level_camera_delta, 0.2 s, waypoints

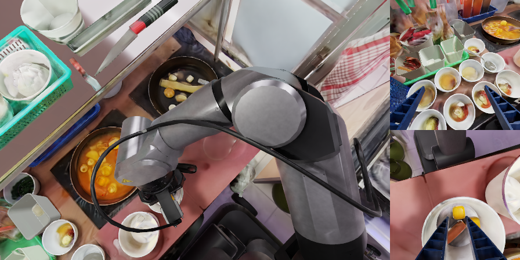R -79 672 -34, 14 93 -34, -86 -6 -51, 28. L -388 543 -407, -29 59 76, 93 0 36, 101. Camera 721, 0 97 24, 100 0 0

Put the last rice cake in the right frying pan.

R491457516501500501492
